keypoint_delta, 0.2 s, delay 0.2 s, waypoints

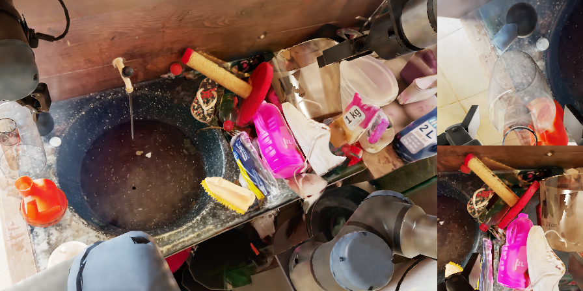R 330 407 451, -18 89 42, 91 -2 42, 88. L -311 611 359, -16 98 -9, 99 16 3, 87. Camera 982, 18 86 47, 98 -21 0

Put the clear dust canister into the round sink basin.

L498514498461494499539506501
